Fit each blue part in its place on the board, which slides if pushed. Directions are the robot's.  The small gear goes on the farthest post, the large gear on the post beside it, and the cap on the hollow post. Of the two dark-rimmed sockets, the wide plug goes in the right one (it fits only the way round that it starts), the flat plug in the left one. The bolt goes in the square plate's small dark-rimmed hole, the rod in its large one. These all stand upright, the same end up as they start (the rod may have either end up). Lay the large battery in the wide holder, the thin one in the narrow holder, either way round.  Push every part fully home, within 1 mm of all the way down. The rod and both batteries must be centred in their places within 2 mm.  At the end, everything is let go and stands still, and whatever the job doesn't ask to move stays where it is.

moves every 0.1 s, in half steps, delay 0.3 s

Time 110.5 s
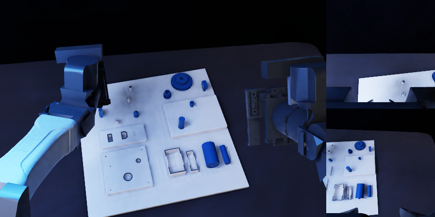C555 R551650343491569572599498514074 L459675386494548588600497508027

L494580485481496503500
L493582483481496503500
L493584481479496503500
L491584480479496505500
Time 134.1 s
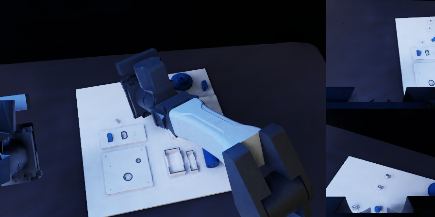C555 R483688385458558570586500552028 L435662326489580559598501518023

R499512496 L502488511506500499500
R500494502 L503492507
R499488504
R501490504
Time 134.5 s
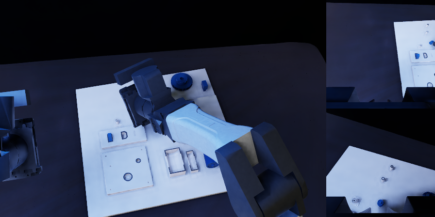C555 R483696383458563566584500554028 L435660328489578561599500517023

R504492503
R504492503
R504492503
R504492503
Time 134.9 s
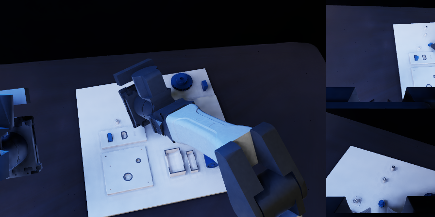C555 R482696383457562566584500555028 L435660329489578562599500517023

R502494500
R500494500
R500494500
R501504508
R501512516502504500500
R499516516
R497520520
R497528520
R498532522
R498530524
R498518524
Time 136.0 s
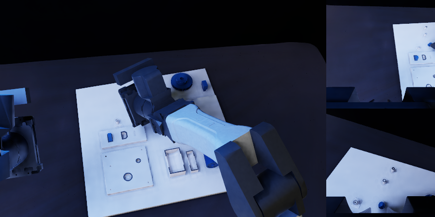C555 R482696383457561566584500555028 L436660329489578562599500517023

R496510528
R495510530506504503500
R496508528504504503500
R498508524
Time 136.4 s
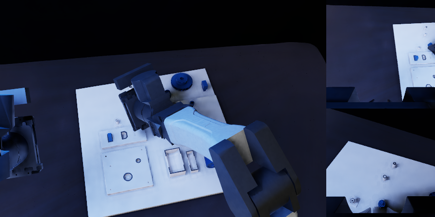C555 R482701383458563565584500555028 L436660329489578562599500517023

R498506522
R500502522
R500502522
R501504516
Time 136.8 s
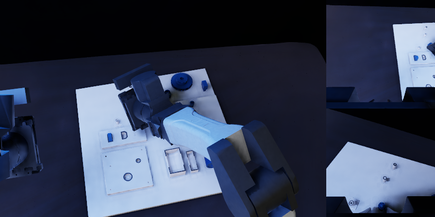C555 R482702384457563565584500555028 L436660329489578562599500517023

R503504509
R500504502
hold
hold
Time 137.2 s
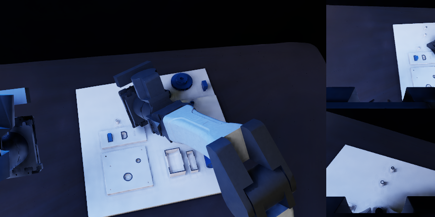C555 R482702387457562566584500554028 L436660329489578562599500517023

R498498500502502500473
R498498500502500500473
R498500500500500500486
R500502498500500500490
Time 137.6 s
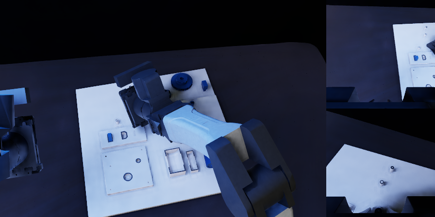C555 R482702387458562566584500554028 L436660329489578562599500517023

R500500498500500500490
R500502498500500500490
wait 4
R503504496
R501504496
R503504496
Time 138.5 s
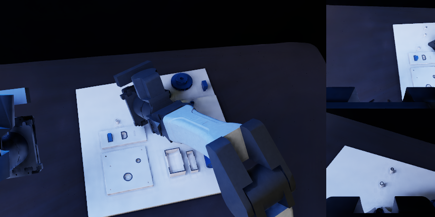C555 R481702387457561567584500554011 L436660329489578562599500517023

R503504496
R503504496
R503504496
R503504496
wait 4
R495456507506500503490
R490412513511500508490
R467390501518496513490
R445368489527492519490
R429360478535488524490
R414370468538484526490
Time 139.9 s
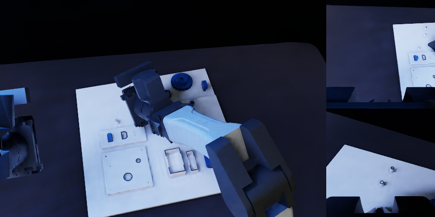C555 R482702387457561567584500554011 L436660329489578562599500517023

R429398476531488523490
R460446485518494513490
R487476494507498505490
R499492494502500500490
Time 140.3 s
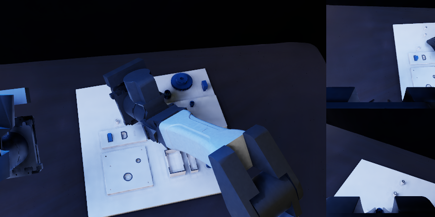C555 R473690383449550570581500559011 L436660329489578562599500517023

R500488498
R502494498500502500491
R503500496498502500490
R503506494
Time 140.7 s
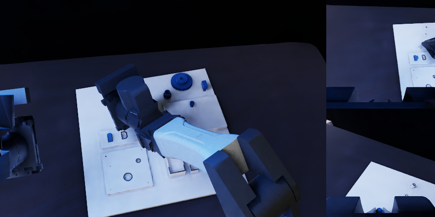C555 R469691380446547570579500561011 L436660329489578562599500517023

R503510494496500497490
R503510496
R502510500
R502516500
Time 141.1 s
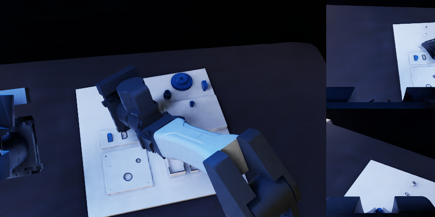C555 R469692379446548569579500561011 L436660329489578562599500517023

R502518500
R500520500
R500518500
R498516500
R500514500
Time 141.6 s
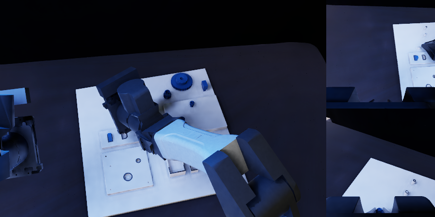C555 R470693379447549569579500561011 L436660329489578562599500517023

R500512502
R500512502
R500512502
R500512500
R500506500
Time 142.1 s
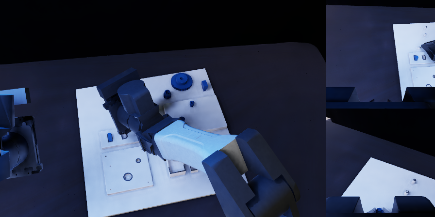C555 R470693379447549569579500561011 L436660329489578562599500517023

hold
hold
hold
R500500500502500502490
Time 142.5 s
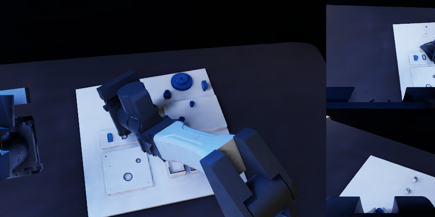C555 R470695379447550569579500561011 L436660329489578562599500517023

R500504500505502505491
R500508498
R500510500
R499504504
R499504506
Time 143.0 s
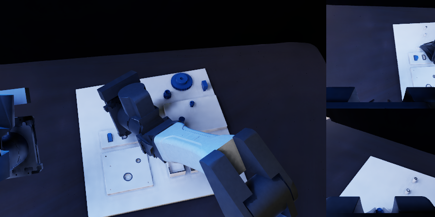C555 R470696379447548569579500561011 L436660329490578562599500517023

R500506502
R502510500
R502510500
R502510502
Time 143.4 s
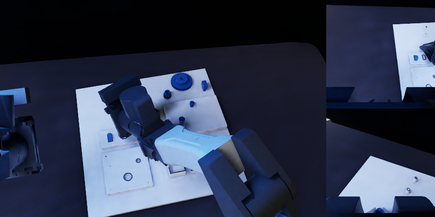C555 R470697379446547570579500561011 L436660329490578562599500517023

R500508502
R500506502
R499504504
R499504504
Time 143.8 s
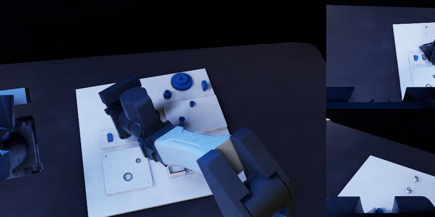C555 R470698379446546570579500561011 L436660329490578562599500517023

R497504504
R497504504
R499504504
R499504504
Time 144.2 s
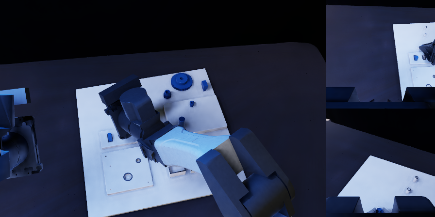C555 R470698379446546570579500561011 L436660329490578562599500517023

R500504502
hold
hold
hold
